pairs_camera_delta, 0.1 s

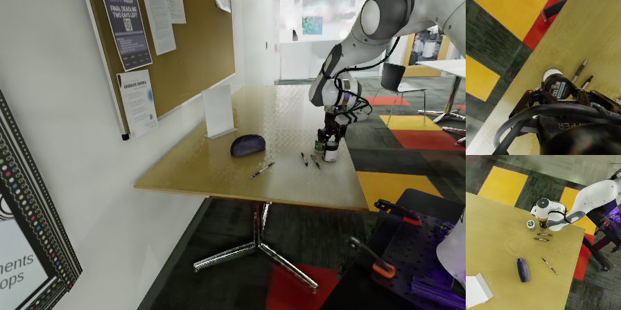R 441 -35 1124, 6 89 45, -92 23 -32, 65. Camera 563, -6 -89 -45

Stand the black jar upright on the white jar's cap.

position x=-2 y=-22 z=-12 grip=-40
